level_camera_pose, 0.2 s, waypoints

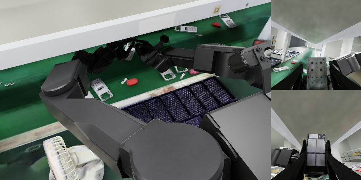R 4 495 654, -65 -75 -11, -35 17 92, 37. L -18 467 653, 81 -42 41, 36 -20 -91, 50. Camera 747, 0 77 64, 100 0 0
R501624414435425489465517592037 L496617413581458541536480409050

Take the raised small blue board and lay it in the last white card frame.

R501624414435425489465517592033 L496618413581459542536478409051
